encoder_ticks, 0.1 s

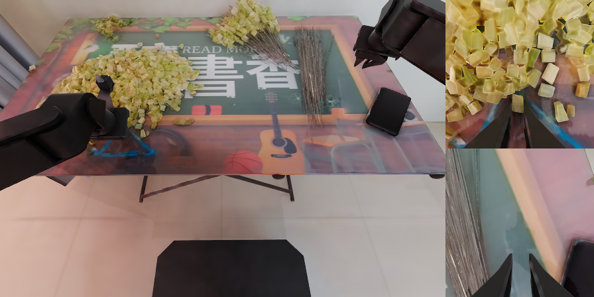R joints -63 40 65 -69 -70 -48 68, 705 -366 72, 32 -14 -94, -39 -92 0, 19. L joints 40 -55 -64 114 65 55 -60, 519 288 14, 37 0 -93, 2 -100 0, 12. Torso joints 120. Base. Camera 220 25 441, 50 0 -87, -1 -100 -1
1326,2499,2793,1263,1250,1500,2819,19,2502,1428,1317,3342,2791,2671,1366,12,120,0,0,2048

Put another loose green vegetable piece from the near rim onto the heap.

1326,2499,2793,1263,1250,1500,2819,20,2504,1428,1318,3342,2791,2674,1352,2,120,0,0,2048
